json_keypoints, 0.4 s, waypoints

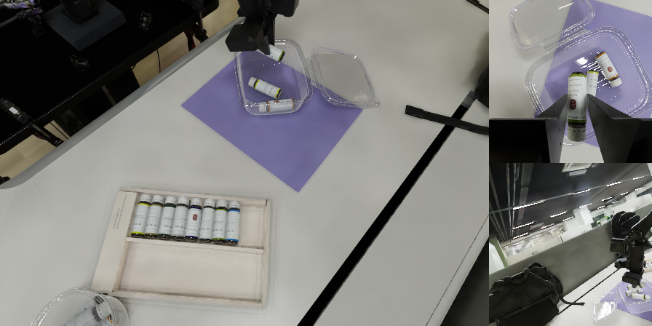R 437 185 106, 33 14 -93, 35 -94 -2, 19. Camera 730 -216 544, -30 33 -89, 74 67 0
{"arm": {"points": [397.0, 168.3, 217.9, 430.4, 203.4, 106.4, 443.9, 167.1, 105.7]}}

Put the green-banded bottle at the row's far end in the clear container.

{"arm": {"points": [395.0, 165.5, 199.8, 433.4, 193.1, 89.1, 440.8, 174.5, 88.8]}}
